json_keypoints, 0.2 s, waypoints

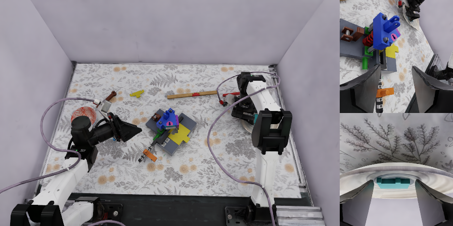R 439 -377 23, -11 -25 -96, 92 -39 -1, 66. L 300 154 187, 57 -80 -18, -49 -51 71, 51. Camera -5 10 909, 46 2 -89, 2 -100 0
{"right": {"points": [452.1, -347.4, 138.6, 399.2, -360.2, 23.4, 478.1, -394.0, 22.9]}, "left": {"points": [231.9, 250.1, 209.2, 282.4, 135.6, 212.6, 317.3, 171.5, 162.3]}}

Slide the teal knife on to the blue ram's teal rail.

{"right": {"points": [449.6, -350.9, 141.2, 397.3, -363.2, 25.7, 475.8, -396.9, 25.3]}, "left": {"points": [231.9, 250.1, 209.2, 282.2, 135.5, 212.8, 317.3, 171.6, 162.1]}}
